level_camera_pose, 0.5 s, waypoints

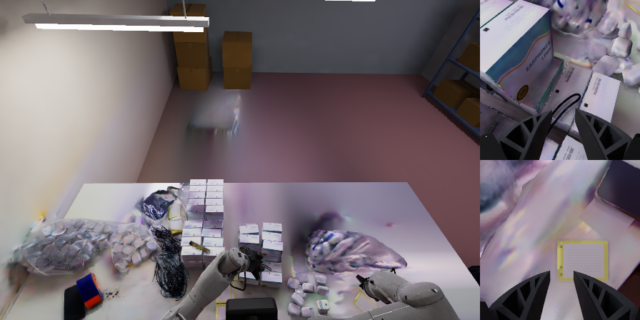R 632 1199 322, 20 96 18, 67 0 -74, 25. L 142 1180 436, 61 76 23, 36 0 -93, 35. Camera 1320, 2 71 71, 100 -3 0
R658800330520596518567500426025 L535795359561576523536500407035

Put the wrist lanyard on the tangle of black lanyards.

R658800330519596518567500426024 L518796364560574531546500411030
